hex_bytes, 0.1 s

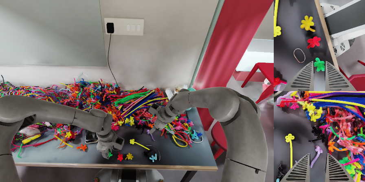R 128 894 577, -25 95 18, 60 0 80, 46. L -134 927 427, -1 100 0, -31 0 -95, 30. Camera 962, 2 70 72, 100 -3 0

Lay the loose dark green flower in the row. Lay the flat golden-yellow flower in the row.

8008008008008008009AD8067FD832800800800C60
